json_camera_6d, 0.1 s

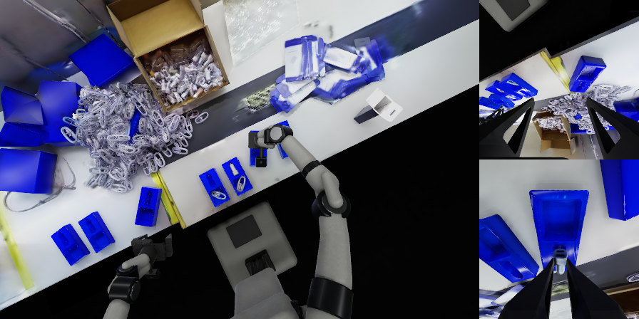R 85 -74 1025, -1 5 100, -100 -1 -1, 20. L -308 294 877, -1 -28 96, -100 2 0, 89. Camera 1079, 0 -11 -99
{"right": {"position": [0.085, -0.074, 1.025], "rotation": [-0.011, 0.999, -0.045, -1.000, -0.012, -0.014], "gripper": 0.020}, "left": {"position": [-0.308, 0.294, 0.877], "rotation": [0.018, 0.961, 0.275, -1.000, 0.020, -0.003], "gripper": 0.089}}

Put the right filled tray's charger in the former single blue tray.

{"right": {"position": [0.065, -0.065, 0.997], "rotation": [0.039, 0.999, -0.026, -0.999, 0.039, -0.018], "gripper": 0.016}, "left": {"position": [-0.308, 0.294, 0.877], "rotation": [0.017, 0.961, 0.277, -1.000, 0.019, -0.004], "gripper": 0.090}}
